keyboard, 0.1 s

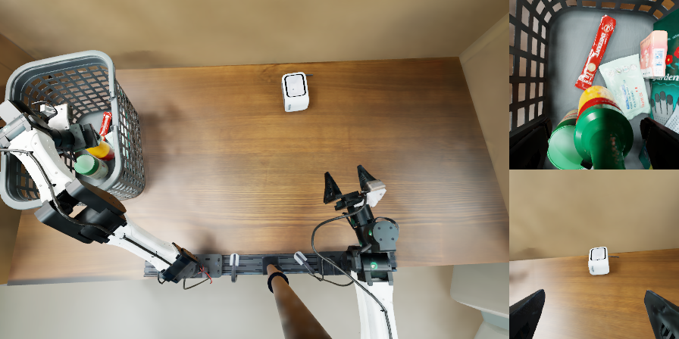R 242 708 204, -25 0 97, 95 18 25, 102. L -541 746 321, -9 93 37, 96 -2 28, 85. Camera 905, -1 96 29, 100 2 0

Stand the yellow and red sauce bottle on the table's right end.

L> f3 x1
